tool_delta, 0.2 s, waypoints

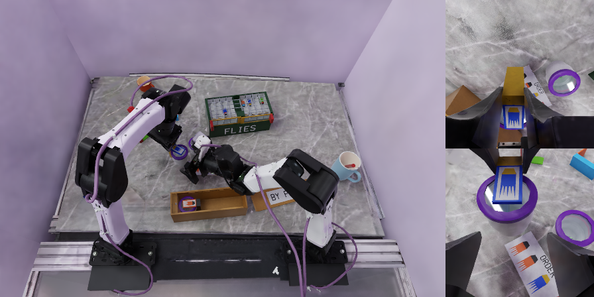R -96 872 461, -84 26 47, 49 1 87, 84. L -164 825 497, -27 95 17, 50 -1 87, 26. Camera 965, 2 86 51, 100 -2 0

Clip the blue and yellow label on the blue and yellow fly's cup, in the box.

R506503460501504499501 L494459470495500517474
